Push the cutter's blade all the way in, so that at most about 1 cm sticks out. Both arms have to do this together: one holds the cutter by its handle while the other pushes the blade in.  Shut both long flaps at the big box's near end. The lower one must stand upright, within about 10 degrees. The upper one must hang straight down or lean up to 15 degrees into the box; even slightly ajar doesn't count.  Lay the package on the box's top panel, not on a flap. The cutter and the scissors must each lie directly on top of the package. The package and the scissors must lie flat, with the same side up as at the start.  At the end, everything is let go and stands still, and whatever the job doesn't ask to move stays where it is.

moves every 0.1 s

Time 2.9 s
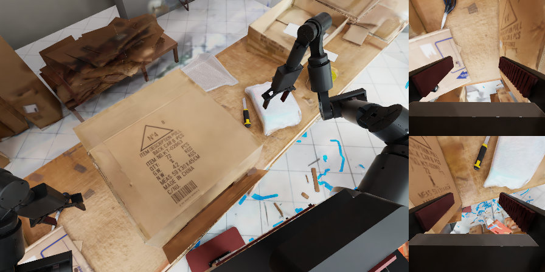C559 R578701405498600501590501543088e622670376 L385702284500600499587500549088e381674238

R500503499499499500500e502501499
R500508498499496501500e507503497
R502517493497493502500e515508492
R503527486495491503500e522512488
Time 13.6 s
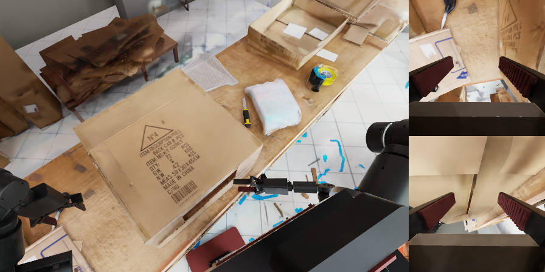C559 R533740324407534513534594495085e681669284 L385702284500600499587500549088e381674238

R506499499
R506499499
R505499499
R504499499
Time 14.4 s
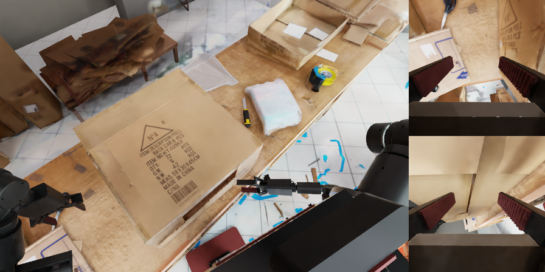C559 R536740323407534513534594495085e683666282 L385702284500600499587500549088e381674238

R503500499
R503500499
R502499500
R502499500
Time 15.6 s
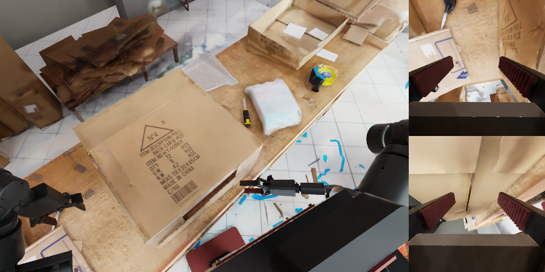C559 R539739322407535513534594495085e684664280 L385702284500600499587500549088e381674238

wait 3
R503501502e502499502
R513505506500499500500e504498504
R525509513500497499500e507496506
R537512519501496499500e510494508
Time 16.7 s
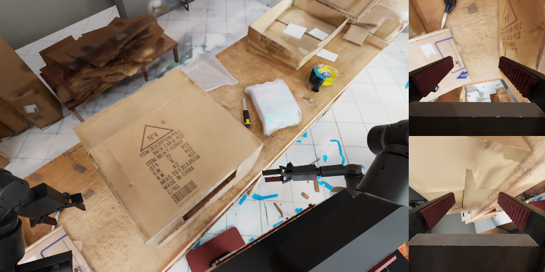C559 R569743336406535502535594500085e691659286 L385702284500600499587500549088e381674238

R560493525500493497500e513490514
R555488522500493497500e512490514
R547486518500493497500e510492513
R535488513500495498500e507494510
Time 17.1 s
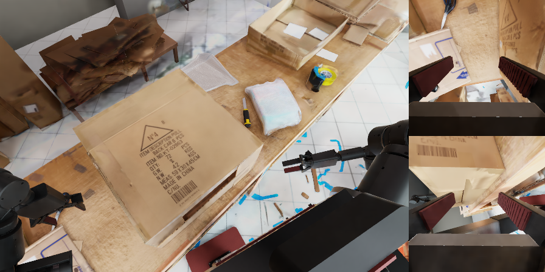C559 R590738344408538492538592503085e695656291 L385702284500600499587500549088e381674238

R521492508e504496506
R508497503e502498502
hold
hold
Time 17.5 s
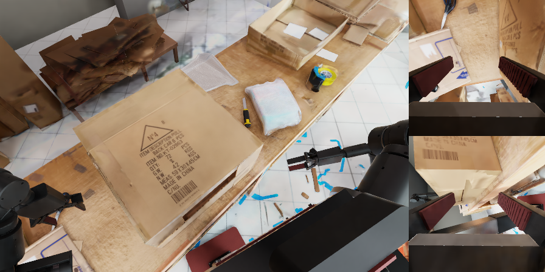C559 R594737346408539491539592504085e696655291 L385702284500600499587500549088e381674238

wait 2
R498500505501501500500e499502500
R492501521504507502500e494508494
R485500542507515504500e486516485
R483500559508523505500e477523477
R487500572509528506500e469528472
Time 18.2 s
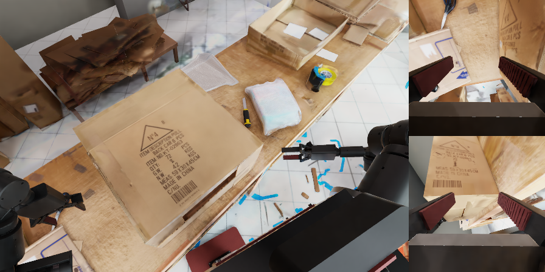C559 R589738366408534518536593504085e689661285 L385702284500600499587500549088e381674238

R495502578508532506500e461532470
R504505578505536506500e454532469
R513512571502537505500e448530469
R519520558498536504500e444527472
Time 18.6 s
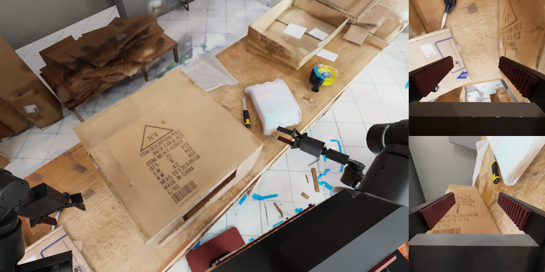C559 R593741397428526564530595495085e670673273 L385702284500600499587500549088e381674238

R521527543494533504500e442523475
R519533527491530504500e443518479
R514535514490526504500e448513483
R507533503490520504500e456509487
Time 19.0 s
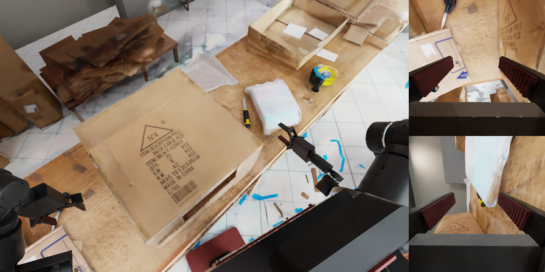C559 R600755407458533585520594473085e649680264 L385702284500600499587500549088e381674238

R502527498491514503500e466505491
R499516497495508502500e480503495
R499505499498503501500e492501498
hold
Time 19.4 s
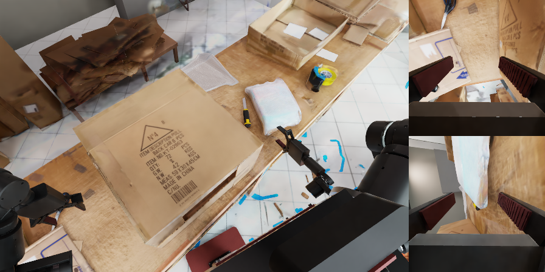C559 R600761407466538586514592464085e641682262 L385702284500600499587500549088e381674238

hold
hold
hold
R497503505
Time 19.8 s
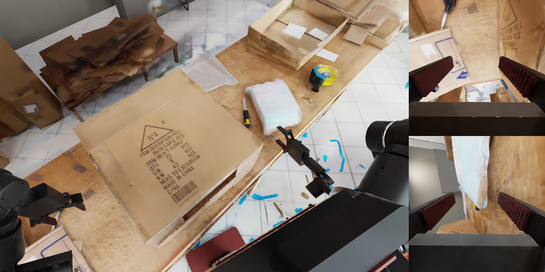C559 R600761407466538586514592465085e641682263 L385702284500600499587500549088e381674238

R494505510
R493505512
R495504509
R495503509e488507506
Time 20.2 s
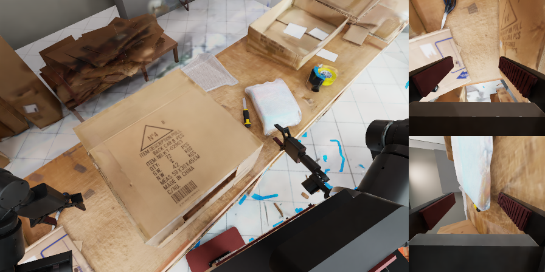C559 R598763411466538586513593464085e639685266 L385702284500600499587500549088e381674238

R494504511e486508507
R494504511
R494503510
R495503509
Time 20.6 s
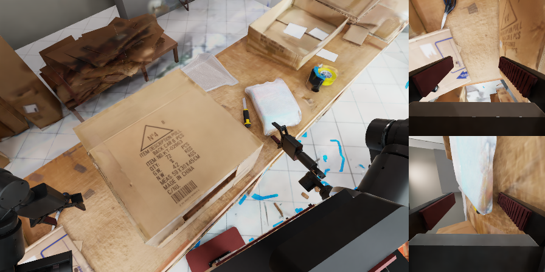C559 R595764415466538586513593465085e635687269 L385702284500600499587500549088e381674238

R495502509
R496501509
R497501508
R497501507e494504505
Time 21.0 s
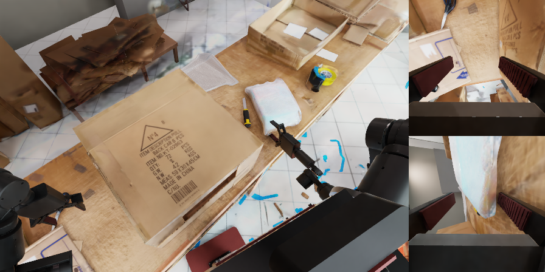C559 R594765419466538586513593464085e635689272 L385702284500600499587500549088e381674238

R498501506e493503504
R498501505
R497500505
R498500505
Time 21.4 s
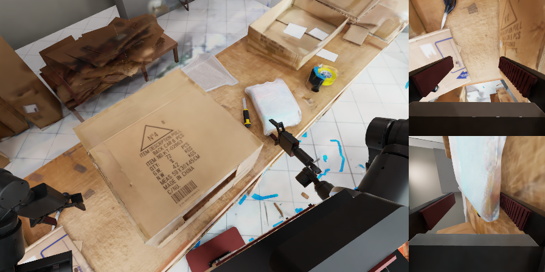C559 R593765421466538586513593465085e633690273 L385702284500600499587500549088e381674238

R499500504
R499500503
R499500503
R499500503
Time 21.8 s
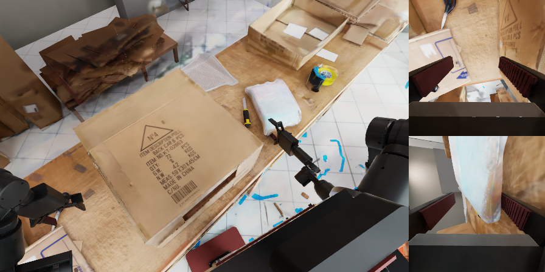C559 R592765422466538586513593465085e633690274 L385702284500600499587500549088e381674238

R499501503
R499500503
R499500503
R499500502
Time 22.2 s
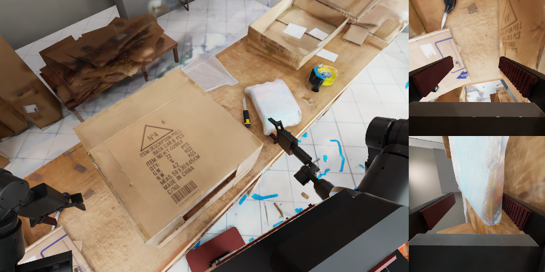C559 R592765423466538586513593465085e633691275 L385702284500600499587500549088e381674238

R499500502
R499501502
R499500503
R499500503
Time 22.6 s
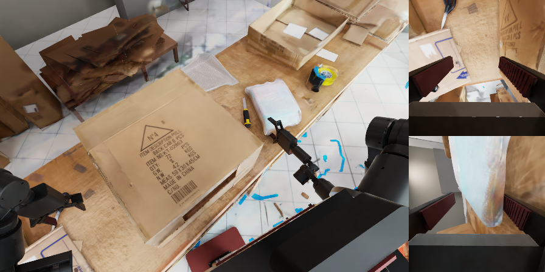C559 R591766424466538586513593465085e633691276 L385702284500600499587500549088e381674238

R499500502
R499500502
R500501502
R500500502
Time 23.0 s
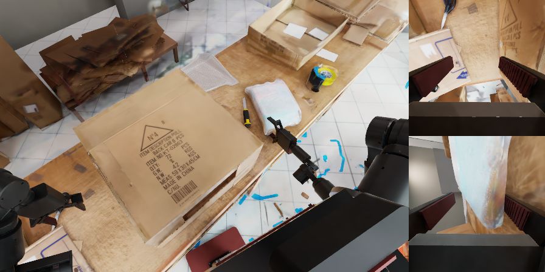C559 R591766425466538586513593465085e633692277 L385702284500600499587500549088e381674238

R500500501500500500460
R500500501500500500460
R500500500500500500460
R500500500500500500460
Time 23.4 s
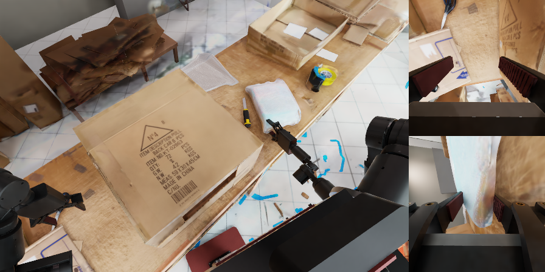C559 R591767424466539586514592464052e633692277 L385702284500600499587500549088e381674238

R500500500500500500460
R500500500500500500460
R500500500500500500460
hold
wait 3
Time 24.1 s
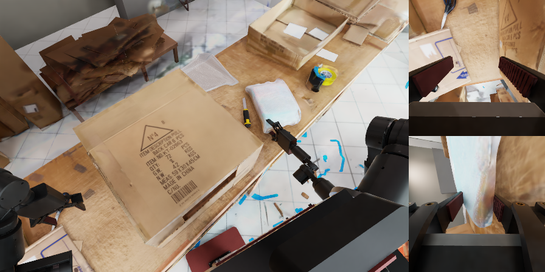C559 R591767424466539586514592464052e632692277 L385702284500600499587500549088e381674238

R500494501504499502490
R499487502507499503490
R500485502507499503490
R498487501506499503460
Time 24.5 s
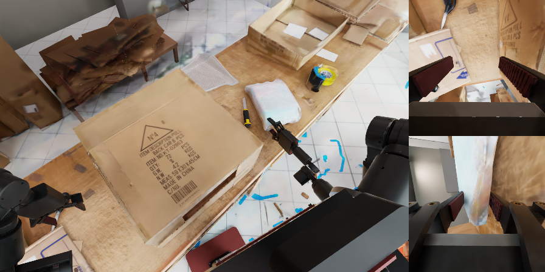C559 R592763425464531588510595471049e629692277 L385702284500600499587500549088e381674238

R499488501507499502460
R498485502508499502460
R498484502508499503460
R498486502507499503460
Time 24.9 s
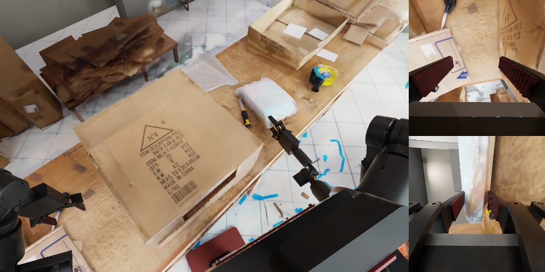C559 R591758425462520590506598481047e627693278 L385702284500600499587500549088e381674238

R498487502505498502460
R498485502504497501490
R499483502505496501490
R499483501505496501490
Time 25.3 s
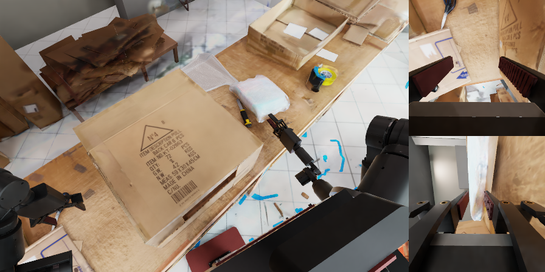C559 R591751426458513590504599488023e629693279 L385702284500600499587500549088e381674238

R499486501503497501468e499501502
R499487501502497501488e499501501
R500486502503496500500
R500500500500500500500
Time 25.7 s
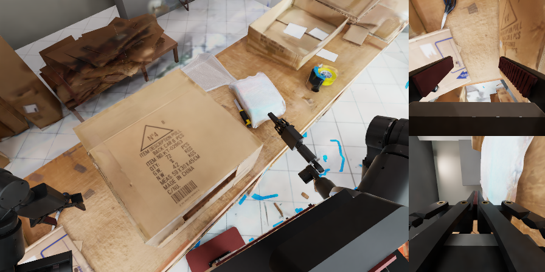C559 R590745427454508588502600492000e630693280 L385702284500600499587500549088e381674238

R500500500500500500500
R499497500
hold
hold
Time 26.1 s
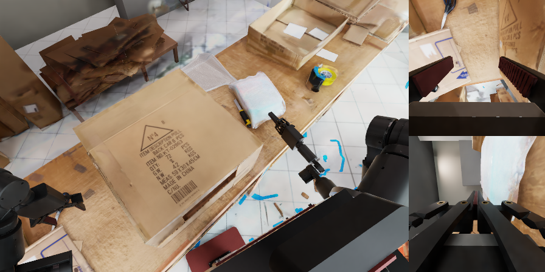C559 R590745427454508588502600492000e630693280 L385702284500600499587500549088e381674238

hold
R496503496498501499540
R493506492496501498540
R492507491496501497540
R492508491496502497540
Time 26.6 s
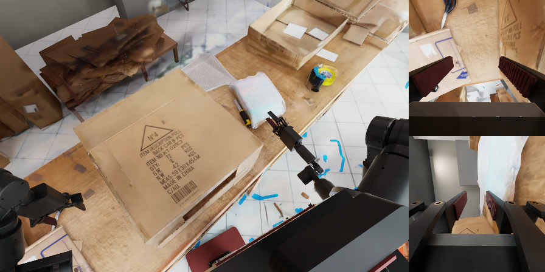C559 R587747425455514588506599487046e629692277 L385702284500600499587500549088e381674238

R492508491495502498540
R493506493496501499533
R494506494497501498517
R494508493496501498505
